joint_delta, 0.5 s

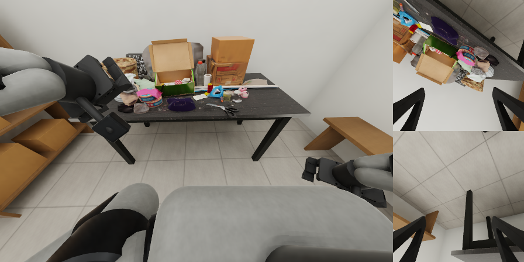R joints -96 133 -104 -145 -56 -43 -58, 186 -327 105, 17 -24 -96, 54 84 -12, 89. L joints 47 70 128 -139 27 -37 -86, 325 267 325, 79 0 -61, -35 82 -45, 89. Torso joints 474. Base. Camera 63 60 463, 70 1 -71, 0 -100 -1

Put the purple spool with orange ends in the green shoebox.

R497502499498498499502500 L500500500500500500500499 B511500505
